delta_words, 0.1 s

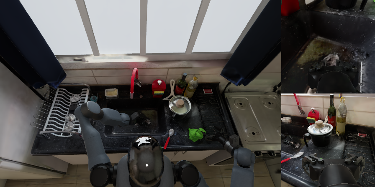R 477 1073 393, -30 58 76, 93 0 37, 103. L 60 1328 552, 63 73 26, 38 0 -93, 34. Camera 1232, 0 84 54, 100 0 0

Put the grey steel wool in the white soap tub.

L right 1 up 2 tipaway 0 close 9
